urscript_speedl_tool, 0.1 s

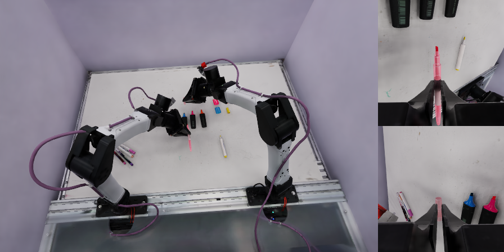R -29 769 569, -71 58 39, 68 71 17, 8. L -25 797 411, 58 78 25, 75 -63 21, 9. Camera 889, -2 87 48, 100 2 0

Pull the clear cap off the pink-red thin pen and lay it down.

speedl(in_tool([0.103, 0.024, 0.056, -0.02, 0.14, -0.02]), a=5) # right
rq_move(254) # right
speedl(in_tool([-0.068, -0.002, -0.003, 0.01, -0.07, -0.02]), a=5) # left
rq_move(255) # left
